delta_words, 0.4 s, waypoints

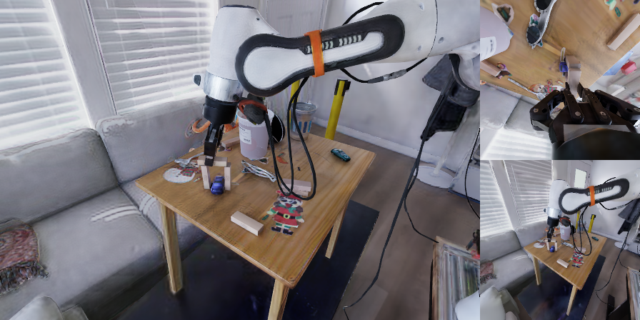R -74 343 555, -21 98 -2, -8 -4 -100, 24. Camera 433, 0 53 85, 100 -1 0

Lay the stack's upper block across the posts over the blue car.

R right 5 down 1 tipright 1 close 24
